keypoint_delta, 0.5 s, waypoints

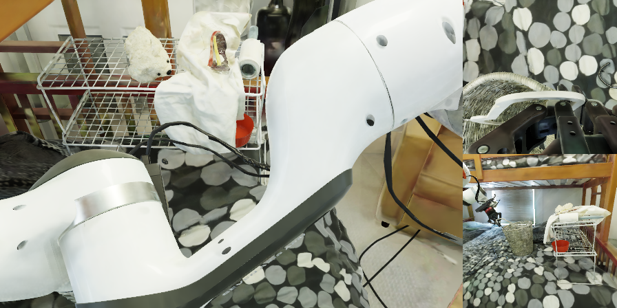R -126 514 382, 25 77 59, 20 56 -81, 10. Camera 807, 0 64 77, 100 0 0

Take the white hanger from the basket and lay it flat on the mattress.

R524379499513505488512493504
